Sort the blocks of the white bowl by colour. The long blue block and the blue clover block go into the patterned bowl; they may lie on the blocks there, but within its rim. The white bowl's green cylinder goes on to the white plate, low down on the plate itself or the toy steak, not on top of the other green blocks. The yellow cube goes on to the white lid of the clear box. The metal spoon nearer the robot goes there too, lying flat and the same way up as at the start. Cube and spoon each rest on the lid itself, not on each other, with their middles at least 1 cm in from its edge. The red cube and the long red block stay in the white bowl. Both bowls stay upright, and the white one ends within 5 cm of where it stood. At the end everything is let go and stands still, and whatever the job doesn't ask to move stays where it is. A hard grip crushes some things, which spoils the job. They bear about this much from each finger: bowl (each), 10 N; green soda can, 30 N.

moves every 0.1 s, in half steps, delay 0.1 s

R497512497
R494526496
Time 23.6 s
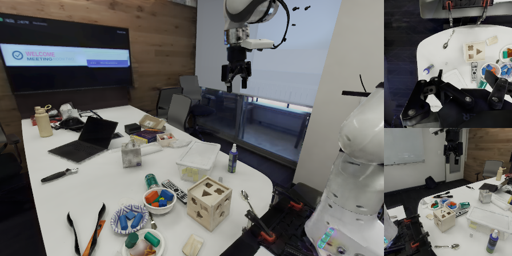C520 R545532434513599500424510436088e611453341

R479550496500508500493
R462572496501514502493
R452584494499518503494
R445592492497524503500
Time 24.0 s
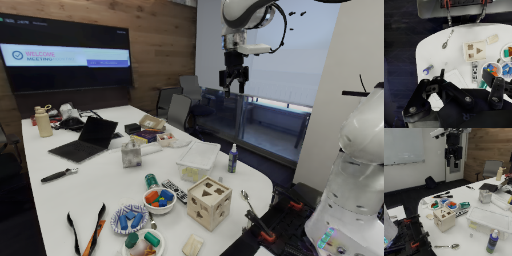C520 R542539434513599499421510439081e609453343

R442592491497530503500
R441590492498534505500
R441588492498534505500
R441588492498536505500
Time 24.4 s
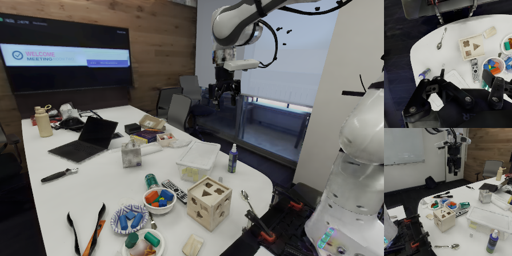C520 R534552434512599496413509451081e603453349

R442588491498536505500
R439586495498536505500
R436584498497536503500
R435582499497536503500
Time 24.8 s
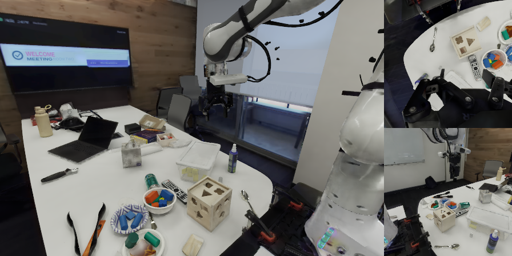C520 R526565434510599494406507467081e596454357

R435582499495536504500
R433580500496536506500
R434580501496536506500
R435582501497536503500
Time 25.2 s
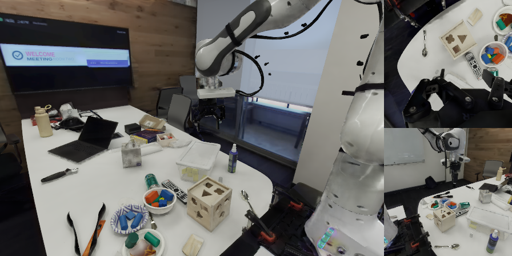C520 R517577434507599491402506483081e589457364

R435582499497536503500
R435582499495536504500
R434582497495536504500
R435584499495536504500
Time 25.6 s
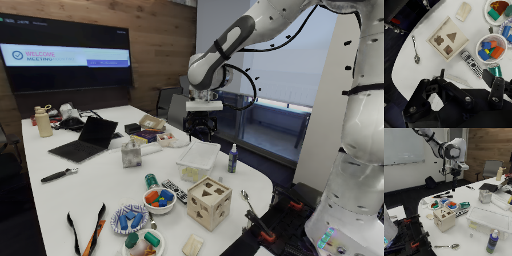C520 R509589434505599489400505499081e581461371

R435584499495536504500
R435584499495536504500
R435584499496536506500
R435584499498536505500
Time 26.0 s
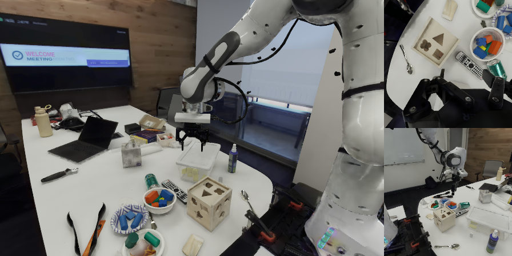C520 R501602434501599488401503516081e573466378

R435584499497536503500
R436584498495538504500
R437584500495538504500
R438584502495536504500
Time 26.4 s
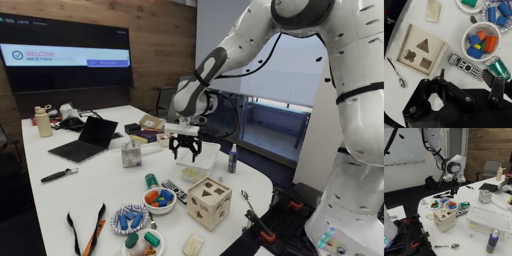C520 R493614433497599487405502533081e565474383

R438586502497536503500
R436586502497536503500
R437586500497536503500
R440586501497536503500
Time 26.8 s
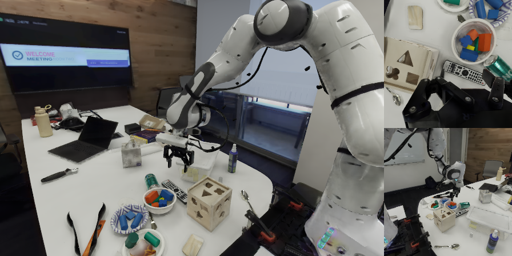C520 R485626433493599486412501548081e558482388

R447580502497532503500
R456572503498528501500
R464560502498522501500
R470550501500518500500
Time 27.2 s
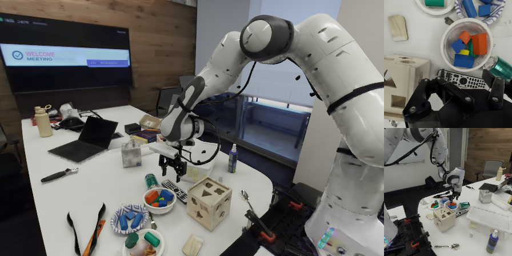C520 R478637432491599486419501559081e552491390

R477536503501516502500
R484530502501512502500
R488526503500510500500
R492522501500508500500
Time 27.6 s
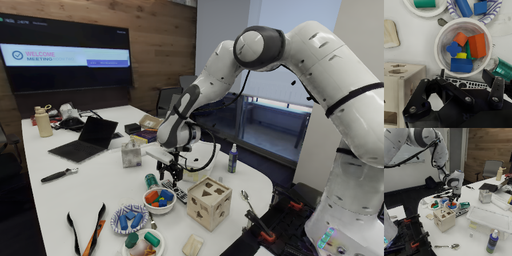C520 R475642432490599486422500562081e549495391

R492522501500508500500
R495522498500508500500
R497522497500506500500
R498518496
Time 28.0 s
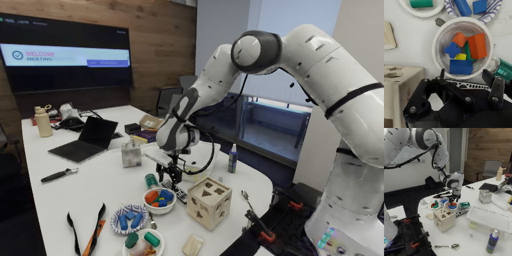C520 R475645431489598486423501564081e548498392

R499512498
R500506500
hold
hold
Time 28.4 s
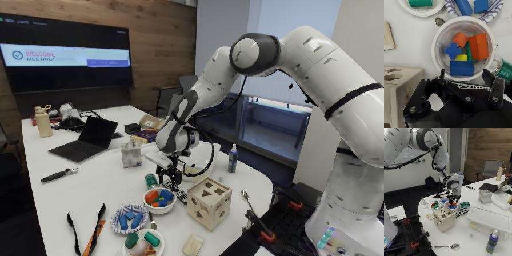C520 R474646431489598486423501564081e547499392

hold
hold
hold
hold
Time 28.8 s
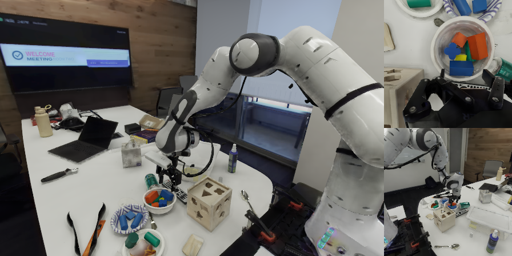C520 R474646431489598487424500565081e547499391

hold
hold
R495522498501502502491
R488542496502502504491
R490540496501502502493
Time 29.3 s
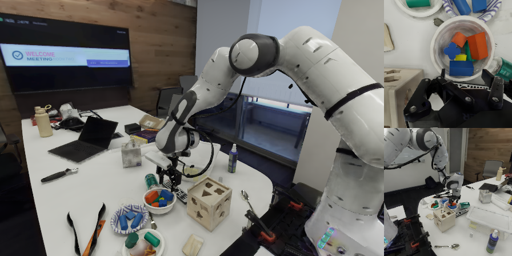C520 R474648431489599487425500566071e546500392

R490530496
R489514500
R490502502
R492496501
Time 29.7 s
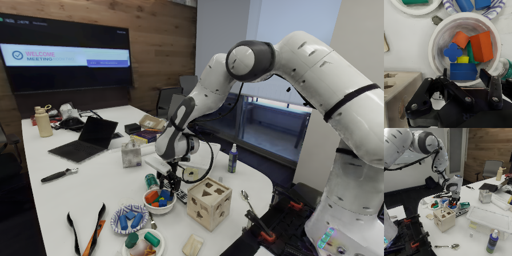C520 R474652431488599488425499566072e545503392

R496498500
R497508497
R497516497
R496522495
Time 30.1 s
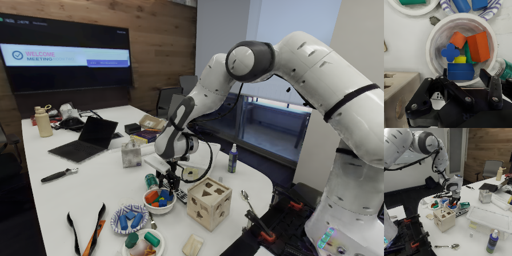C520 R473652431488599488425499566072e545504392

R495526493
R497522493
R497518493
R496510495501500502460
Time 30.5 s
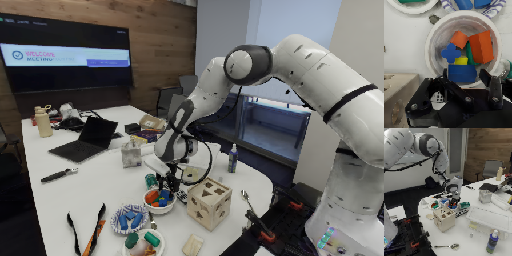C520 R473655431489599487425500566072e544506392

R496506495501500502460
R496502495501500502460
R496502495501500502460
R513482490501500502460
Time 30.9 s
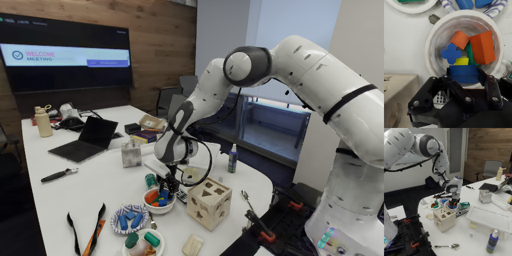C520 R473656431488599488425499566059e544506392

R530462483500500500460
R531434476504492498490
R531406470507484497490
R515398457513476495490
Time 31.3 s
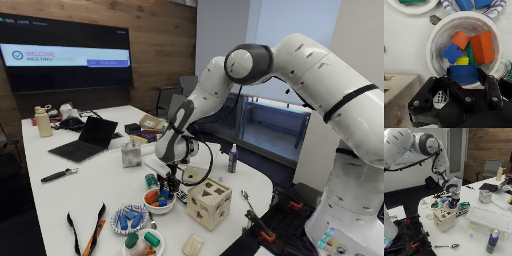C520 R473652430488599489425498566059e544502390

R506402446517468493490
R497424430521462489490
R493446421523460488490
R490470424525460488490
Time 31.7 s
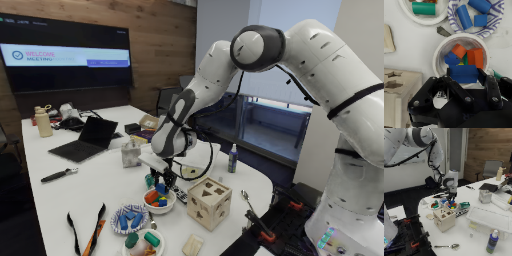C520 R468641421490599495415494552059e543494381

R486486430525462488490
R473500446526464489490
R459510458524464490490
R448514463527460491490
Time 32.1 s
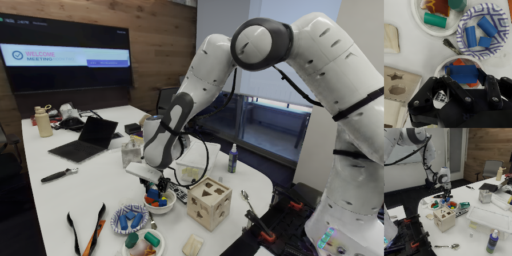C520 R462640409495600505407494535059e538494370

R440520464529458490490
R434524465530456490490
R431526464530456490490
R432528465530458490490
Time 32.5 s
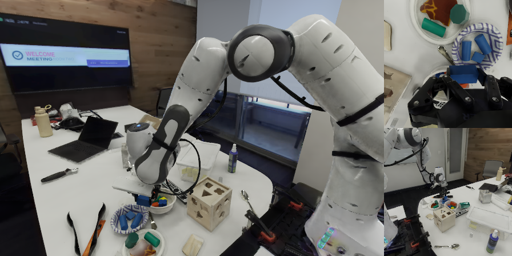C520 R452642401496599516401493514059e533498360

R437530472530460490490
R458524487524470490490
R470526495520476492490
R478526500520478490490
